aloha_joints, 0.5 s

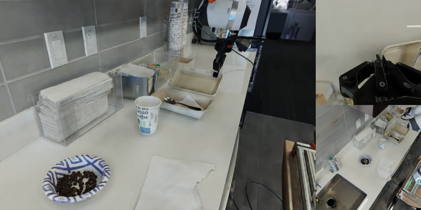R joints -14 39 -42 -105 43 135 -77, 420 -521 108, 12 -6 -99, 4 100 -6, 7. Camera 237 459 435, 39 -80 -46, -89 -45 2
[-0.239, 0.684, -0.741, -1.827, 0.748, 2.357, -1.343, 0.08]

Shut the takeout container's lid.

[0.315, 0.522, -1.030, -2.306, 0.597, 2.958, -1.124, 0.00]
